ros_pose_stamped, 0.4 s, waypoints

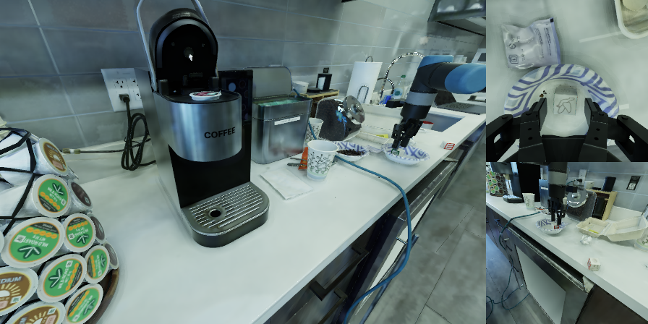R 592 -289 54, 1 0 -100, -18 -98 0, 46. Camera 364 613 353, 72 -50 -48, -57 -82 0
pose: {position: {x: 0.5922, y: -0.2894, z: 0.0542}, orientation: {x: 0.996, y: -0.089, z: 0.003, w: 0.002}}
gripper: {position: 0.0461}

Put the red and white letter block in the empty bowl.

pose: {position: {x: 0.5914, y: -0.2884, z: 0.0381}, orientation: {x: 0.996, y: -0.090, z: 0.000, w: 0.000}}
gripper: {position: 0.0422}
